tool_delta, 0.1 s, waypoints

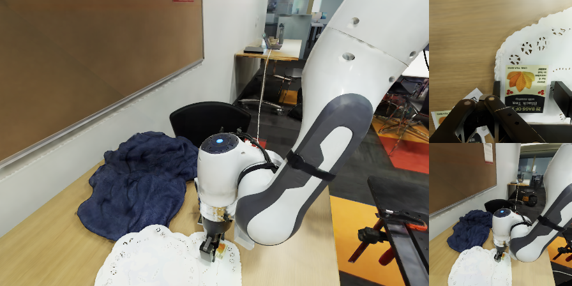R 9 554 314, 0 100 -1, -42 -1 -91, 62. Camera 566, 0 56 83, 100 -1 0

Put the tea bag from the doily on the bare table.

R496498503501500500492
